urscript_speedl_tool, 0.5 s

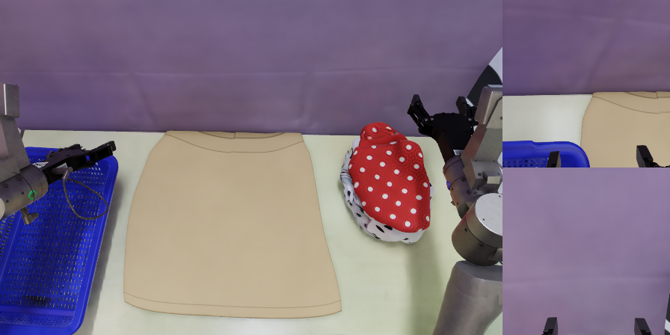R 326 579 388, 4 28 96, 100 1 -4, 70. L -289 639 329, 29 65 71, 94 -32 -9, 70. Camera 831, 0 91 42, 100 0 0

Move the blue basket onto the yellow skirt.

speedl(in_tool([0.000, 0.000, 0.000, 0.00, 0.00, 0.00]), a=5) # right
rq_move(0) # right
speedl(in_tool([-0.092, -0.010, -0.020, 0.09, -0.40, 0.04]), a=5) # left
rq_move(0) # left
